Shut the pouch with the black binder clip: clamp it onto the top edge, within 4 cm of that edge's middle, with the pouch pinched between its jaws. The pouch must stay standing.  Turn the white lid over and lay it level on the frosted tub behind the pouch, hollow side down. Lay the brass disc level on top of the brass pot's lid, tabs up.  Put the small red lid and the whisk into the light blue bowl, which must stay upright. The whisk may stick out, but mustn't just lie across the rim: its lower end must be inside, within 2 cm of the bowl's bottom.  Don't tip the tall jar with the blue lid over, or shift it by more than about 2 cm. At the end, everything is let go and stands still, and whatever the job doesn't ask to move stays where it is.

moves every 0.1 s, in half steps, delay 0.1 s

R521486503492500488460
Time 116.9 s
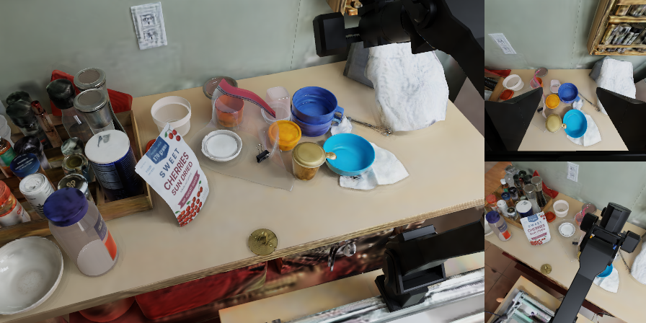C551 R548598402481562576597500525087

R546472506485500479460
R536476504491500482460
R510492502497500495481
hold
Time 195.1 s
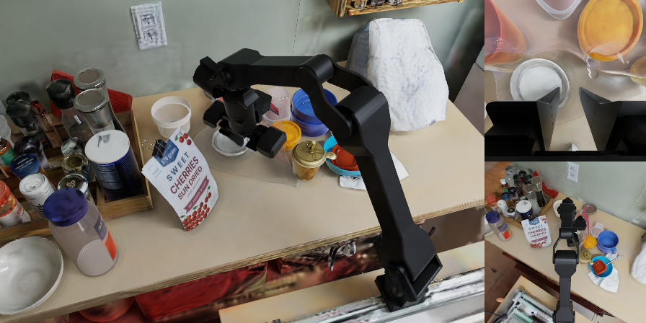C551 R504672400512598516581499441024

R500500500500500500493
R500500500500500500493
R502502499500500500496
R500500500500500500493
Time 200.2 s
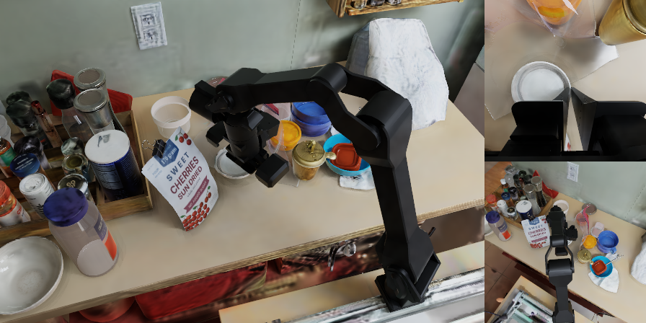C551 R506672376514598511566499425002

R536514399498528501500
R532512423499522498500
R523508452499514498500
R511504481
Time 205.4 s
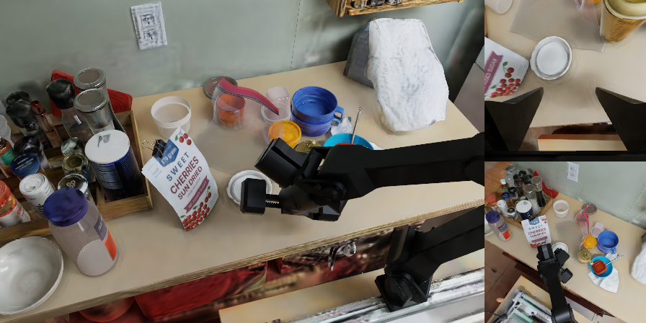C551 R516668356473587541596526510085

R488516513534456496500
R490510512534460496500
R494508510534464496500
R496506509534466496500
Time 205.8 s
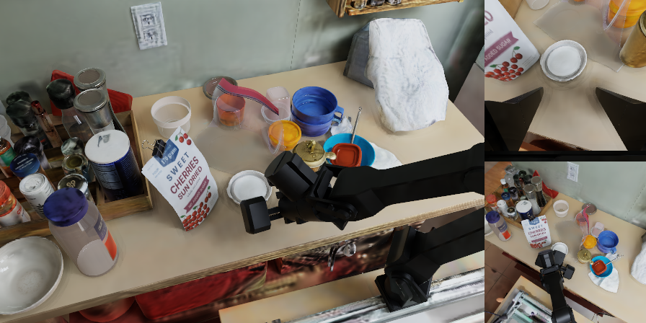C551 R514671359460577550589518543085

R499504507533470494500
R502500504529476494500
R504500503524482494500
R503500501518486495500
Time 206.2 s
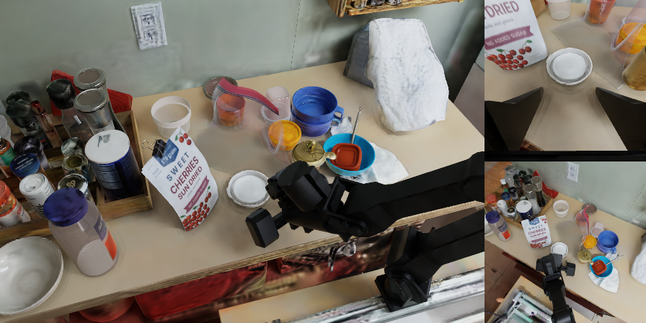C551 R514671360451566557578503563085

R500500500511490499500
hold
hold
hold
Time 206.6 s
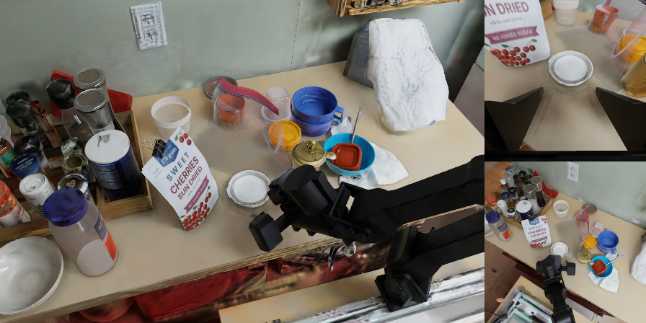C551 R513671360449563558575500566085

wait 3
R497504508504502503500
R494508514507504505500
R491508518510504506500
R492508515509502504500
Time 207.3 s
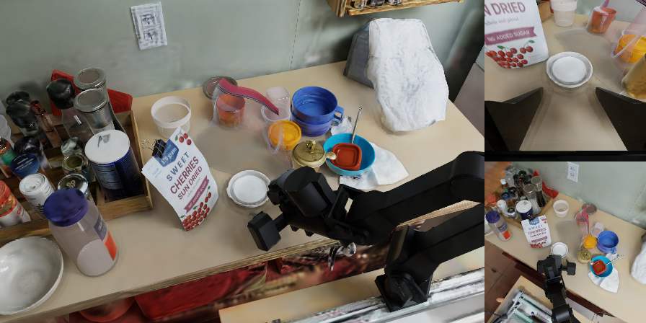C551 R513672362448560561576500565085

R493508513507502505500
R494506510505502504500
R494504510505502504500
R494504510506502504500
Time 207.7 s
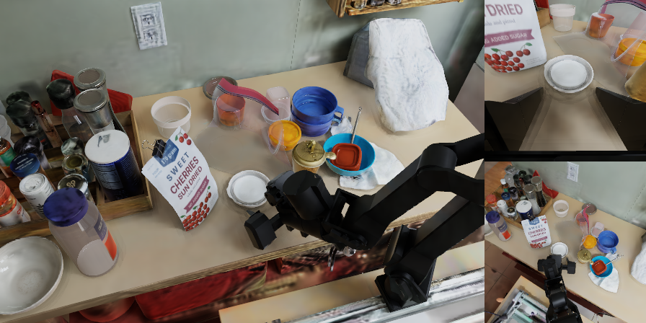C551 R511674364447556564577499564085

R493504508507502505500
R495504507506502504500
R495504507505500504500
R495504507504500503500
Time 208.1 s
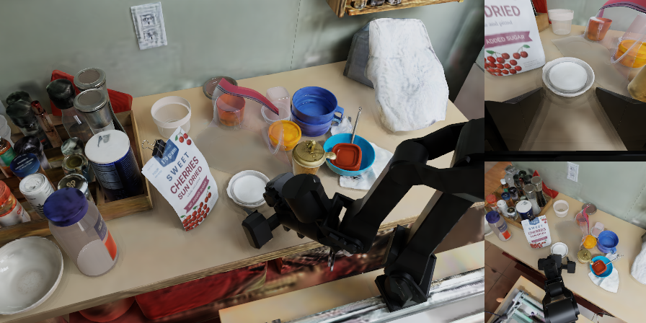C551 R510675366447552567578499563085

R495502507505500504500
R494502505505502504500
R495500507
R495500507
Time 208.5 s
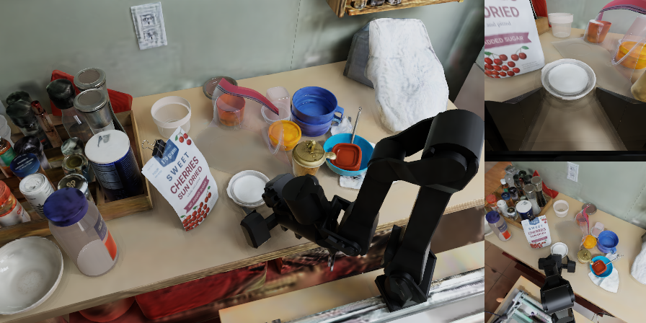C551 R509675367446548569578499562085

R495500507
R495500507
R495500507
R493498508
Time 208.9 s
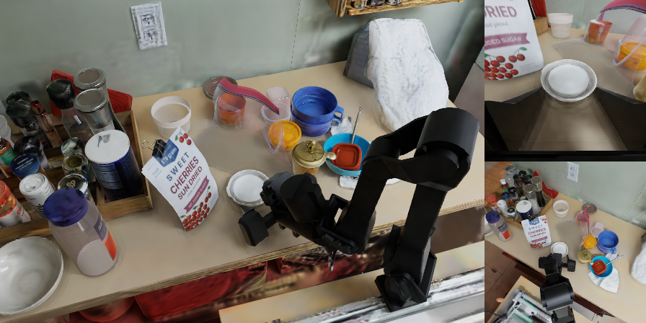C551 R508675368446548569578500562085

R496498505
hold
hold
hold
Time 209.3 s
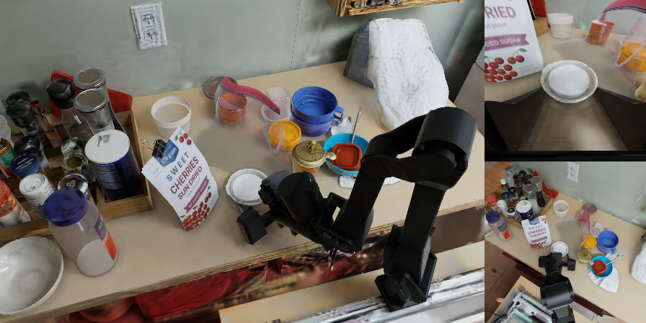C551 R507675369446548569578500562085

R500500500501500497495
R500500500500500500495
R498500501500500500493
R500500500500500500493
R500500500500500500495
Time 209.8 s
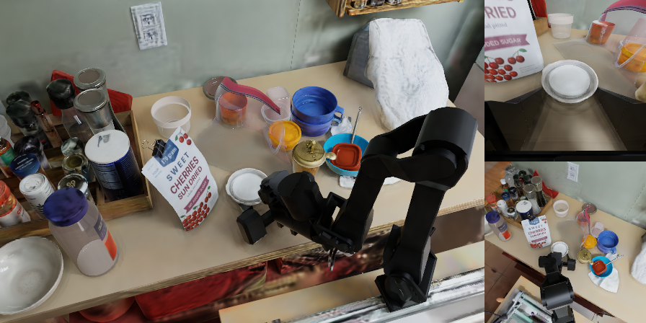C551 R507675369446548569578499562082

R502500499500500500493
R500500500500500500506
hold
hold
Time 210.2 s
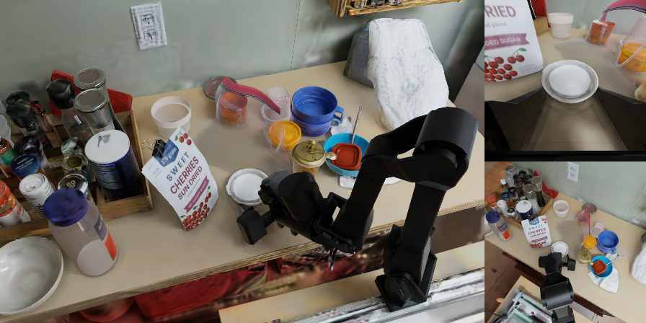C551 R507675369446548569578499562081

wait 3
R500490500
R500482500
R500486500
hold
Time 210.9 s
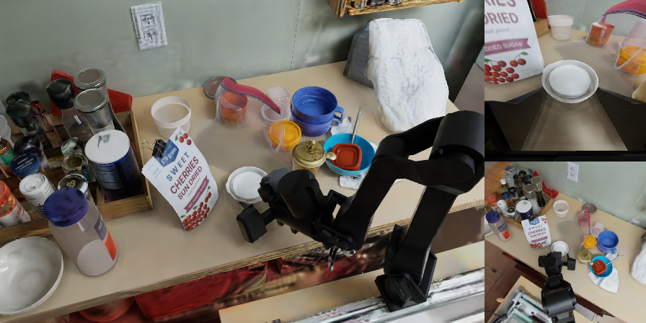C551 R507673369446549569578499562081

hold
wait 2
R497470504508500507500
R494440505515498512500
R492422511515500512500
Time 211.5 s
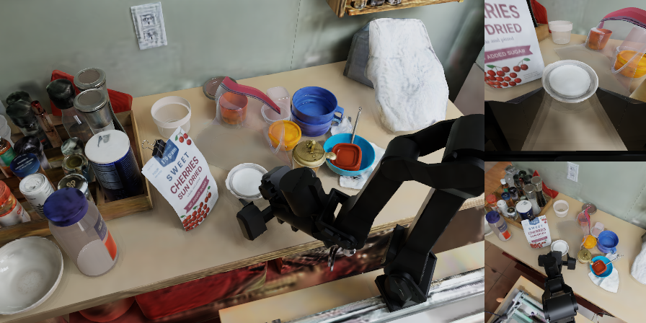C551 R507667370444542571578500562081

R488418513513500509500
R493452508533484472500
R499484503555468436500
R500498500566460417500
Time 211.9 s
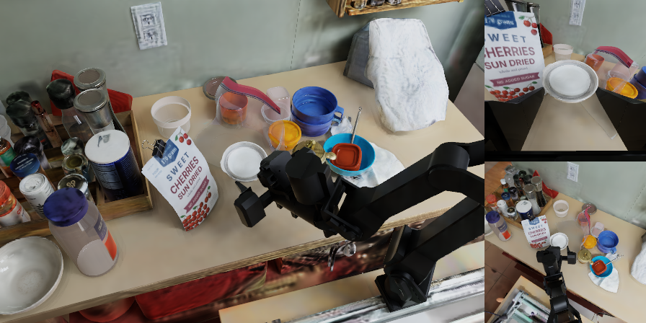C551 R505657371442536573568472568081

R500500500566460417500
R500498500566460419500
R500500500566460419500
R500502500566460417500
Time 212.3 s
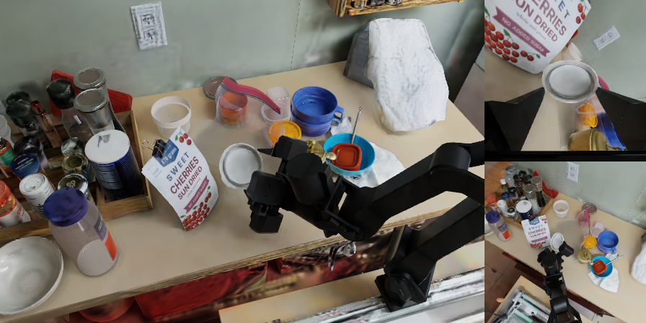C551 R505657371442536573516417554081

R500504500566462417500
R500500500566462417500
R500500500566460417500
R500502500564460418500
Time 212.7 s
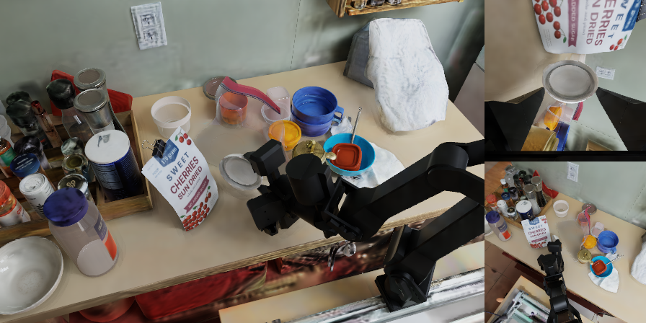C551 R506657371442537573454411509081

R500500500566462419500
R500500500566460419500
R502502499566460417500
R502502499566462417500
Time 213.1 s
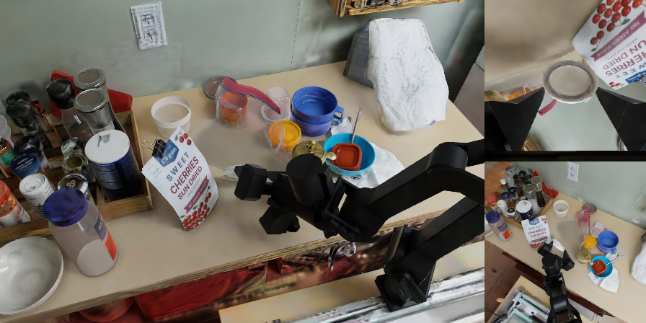C551 R506657371442537573422449463081

R499500498566462417500
R500500500540476450500
R500500500514492484500
hold
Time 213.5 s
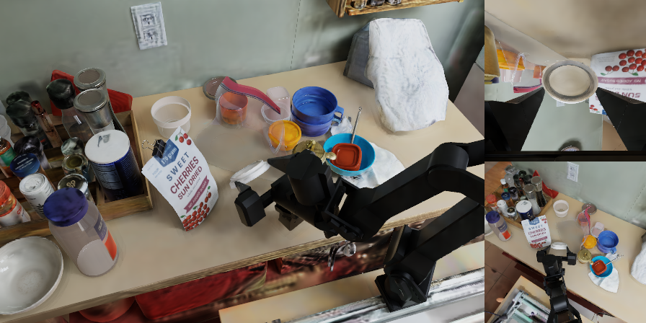C551 R506657371442537573422502437081

hold
R504514495494498496500
R511540481482496487500
R519560468474496480500
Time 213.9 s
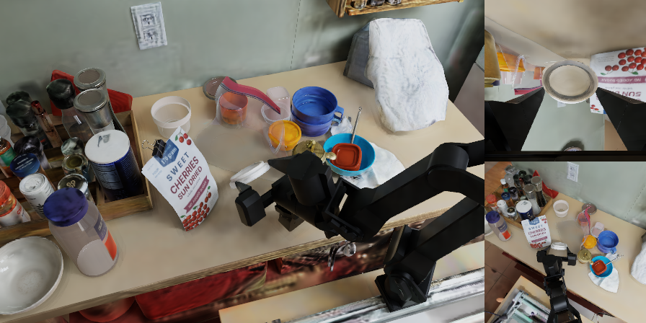C551 R506659371443540572422501437081

R517550471480498483500
R509524487491498491500
R502506495
hold
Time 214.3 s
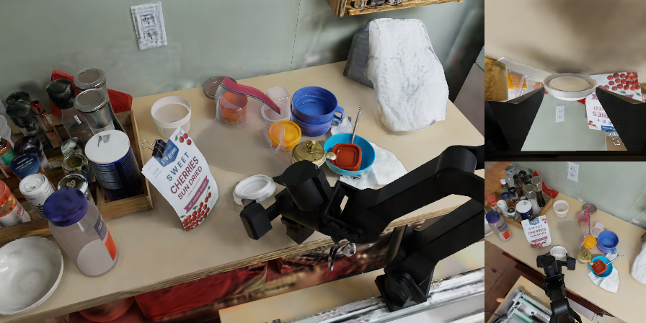C551 R509666366446552566423501436081

hold
hold
hold
R502500499500500500514
R502500499500500500506
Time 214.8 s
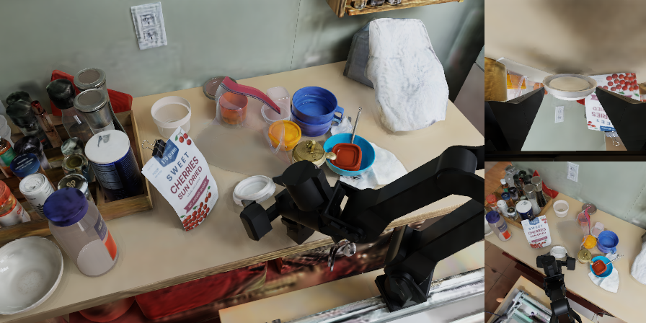C551 R509666366445552565424501435081

hold
hold
hold
hold
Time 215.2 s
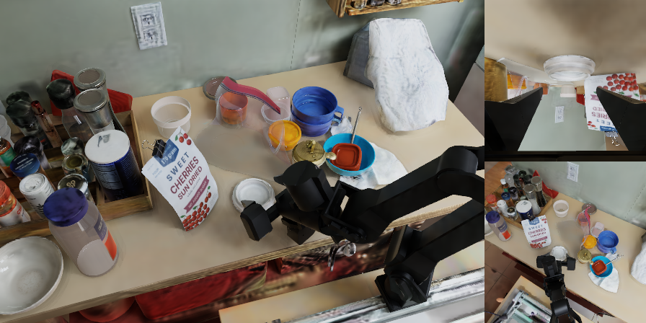C551 R509666366445552565424501435086

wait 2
R500496500490502494500
R500492500482502487500
R498490501477500482500
R498488501480500483500
R498488501478500484500
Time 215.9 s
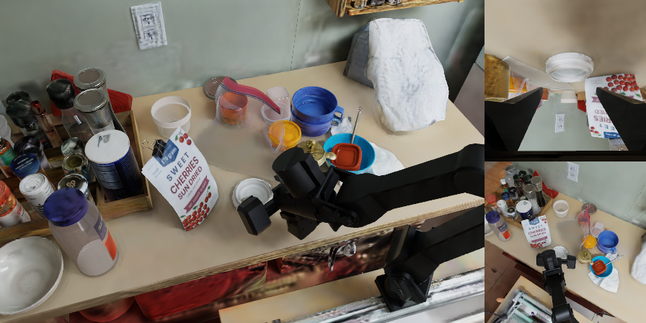C551 R509665366452566558423501436086

R501490502477500482500
R500494500486500489500
hold
hold
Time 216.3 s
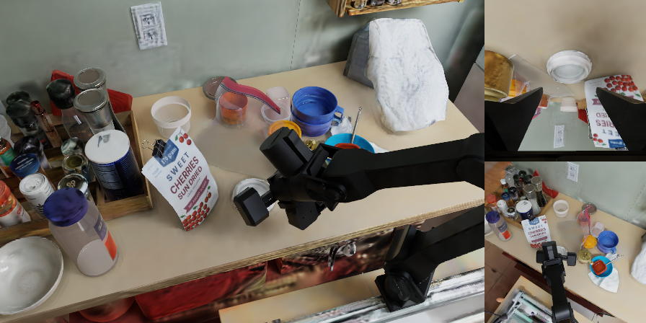C551 R509663366458575551423500436086

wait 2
R495520507
R486556516495500496500
R486566516495498494500
R493538508
